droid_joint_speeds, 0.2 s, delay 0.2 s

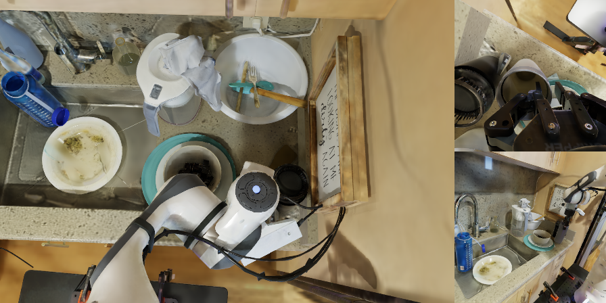R joints 0 -4 -41 -134 -2 129 -70, 369 -323 335, -2 2 -100, -50 87 3, 29. Camera 269 -287 1276, 27 1 -96, 6 -100 1

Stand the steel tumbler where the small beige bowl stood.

[0.00, 0.02, 0.00, 0.00, 0.01, 0.02, -0.02, 1.00]
